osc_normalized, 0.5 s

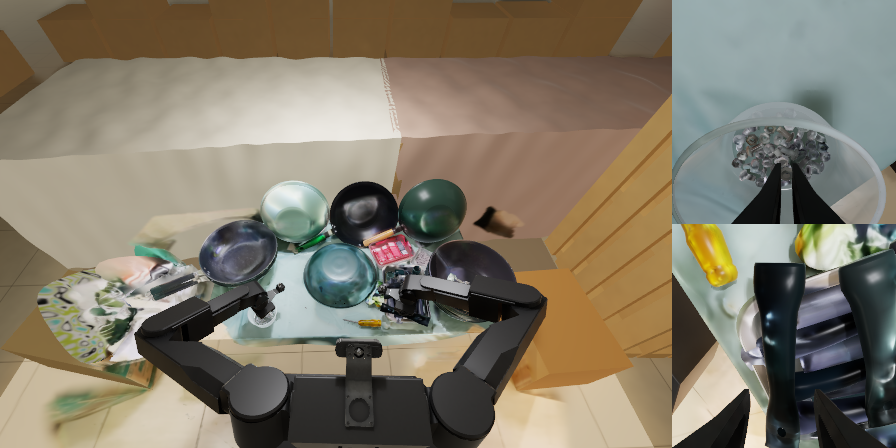R 387 -196 90, 0 0 -100, 95 -32 0, 42. L 382 334 41, 0 -1 -100, -73 -68 0, 7. Camera -107 37 1171, 64 2 -77, 2 -100 -1

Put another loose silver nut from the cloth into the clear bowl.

[0.000, 0.000, 0.000, 0.000, 0.000, 0.000, 0.15, 0.004, -0.002, 0.008, 0.001, 0.002, 0.008, 0.53]
